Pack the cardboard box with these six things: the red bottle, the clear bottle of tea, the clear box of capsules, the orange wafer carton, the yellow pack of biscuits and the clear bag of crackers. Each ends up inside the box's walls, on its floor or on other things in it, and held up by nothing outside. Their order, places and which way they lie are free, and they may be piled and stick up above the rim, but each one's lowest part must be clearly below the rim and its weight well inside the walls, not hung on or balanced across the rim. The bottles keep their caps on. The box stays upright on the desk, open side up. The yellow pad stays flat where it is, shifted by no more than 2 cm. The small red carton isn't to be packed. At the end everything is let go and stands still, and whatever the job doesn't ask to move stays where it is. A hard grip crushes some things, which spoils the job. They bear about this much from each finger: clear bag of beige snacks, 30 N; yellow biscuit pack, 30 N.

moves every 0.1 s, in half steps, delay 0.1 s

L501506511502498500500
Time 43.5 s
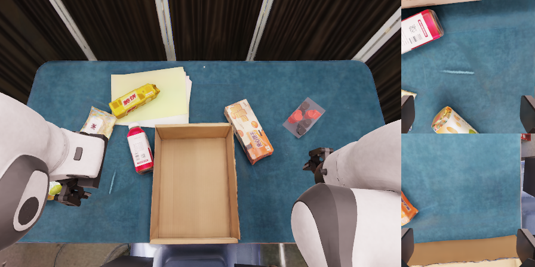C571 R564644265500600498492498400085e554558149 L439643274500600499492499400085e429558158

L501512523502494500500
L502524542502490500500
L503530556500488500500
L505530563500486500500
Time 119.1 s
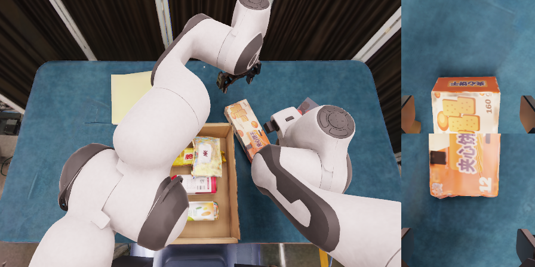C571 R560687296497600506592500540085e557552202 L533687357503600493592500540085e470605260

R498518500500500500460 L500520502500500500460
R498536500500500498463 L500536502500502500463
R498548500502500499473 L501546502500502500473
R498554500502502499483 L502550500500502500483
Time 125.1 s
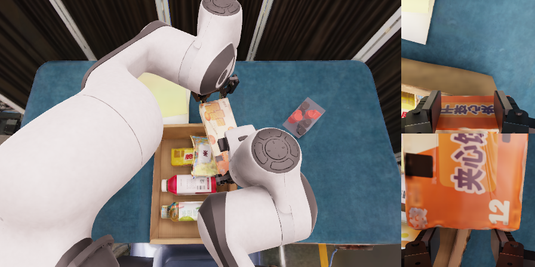C571 R524669274498600504597500525044e553551170 L509668332501600494597500525044e453566236

R447496474506508501500 L464506444498506500500
R447496472506508500500 L464506444496506499500
R447498474506506500500 L466506444496508499500
R446498476504506501500 L466508446498508500500
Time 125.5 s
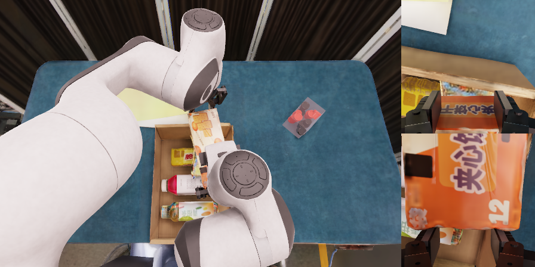C571 R512670266499600505598500520044e553552165 L501669324501600494598500520044e449561229

R448498477504508501500 L464508446498508500500
R449498475506508501500 L464506446498508500500
R447498474506508501500 L462506445496506499500
R449498475506508501500 L464506446498506500500
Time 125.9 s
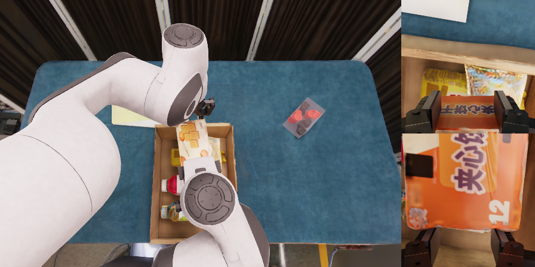C571 R501670258499600505599500515044e552553163 L493669317501600494599500515044e445557222

R454498478504506501500 L467508449498508500500
R461498484504506501500 L472508454498506500500
R471498493504506501500 L479506462496504499500
R484496504 L488504472
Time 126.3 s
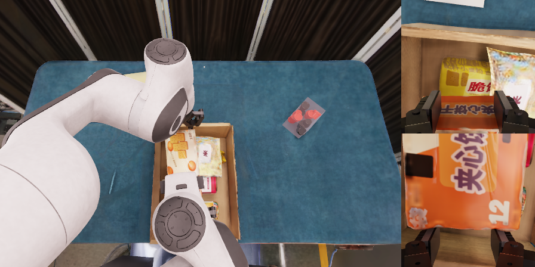C571 R492671251499600505599500511044e552553162 L486670310501600494599500511044e442554217

R486496505 L490504473
R487498503 L490504473498504501500
R481498501504502501500 L489506470
R486496505 L490504473
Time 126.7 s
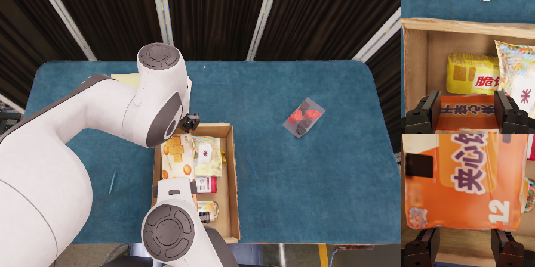C571 R489671249500600505599500511044e552553162 L484671308501600494600500510044e441554214

R488496507504504501500 L492504475
R488496507 L492504475
R488496507 L492504475498504501500
R490496508 L492504475
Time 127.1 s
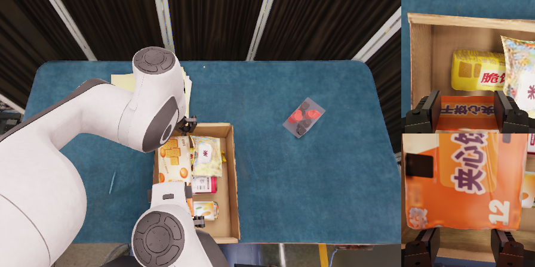C571 R487671247500600505600500509044e552553162 L482671307501600494600500509044e440553213

R495496511 L495504478
R499496514 L498504483
R502496515 L500504484
R502496515 L500504484
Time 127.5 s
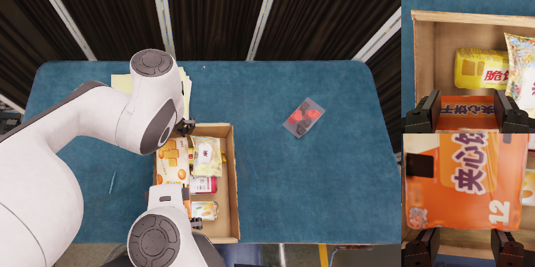C571 R486672247500600505600500509044e551553163 L481671306501600494600500508044e440553212

R502496515 L500504484
R502496515 L500504484
R502496515 L500504484
R502496515 L500504484
R502508517 L499514485
R502518517 L499526485
R502538517 L499546485
R504548517 L501558486
R502532517 L501538486
